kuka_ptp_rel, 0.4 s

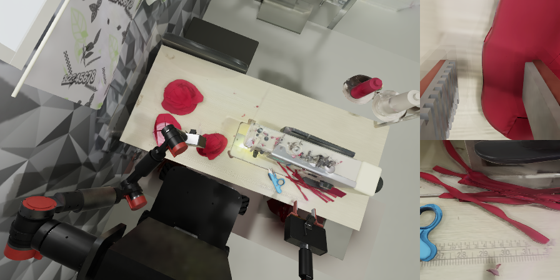R joints 67 -69 -71 -135 28 64 2, 316 -403 139, 78 1 -63, 0 -100 -1, 70. L joints -101 -113 119 -95 3 105 -44, 396 120 22, 6 -27 -96, 21 -94 28, 29. Camera 313 15 1044, 12 5 -99, 39 -92 0

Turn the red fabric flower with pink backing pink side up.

L: PTP_REL {A1 0.16, A2 0.16, A3 -0.08, A4 0.43, A5 -0.06, A6 -0.64, A7 0.11}
L: GRIP(27.6)
